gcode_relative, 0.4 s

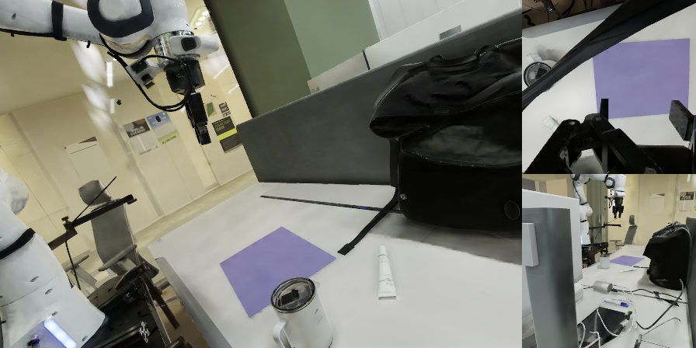R 416 -128 408, -12 10 -99, 28 96 6, 65. Camera 197 -704 415, 48 85 -21, 76 -52 -38

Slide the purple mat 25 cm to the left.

G91 G1 X18.6 Y-24.3 Z-84.3 A-1.0 B-2.5 C1.3 S16.4
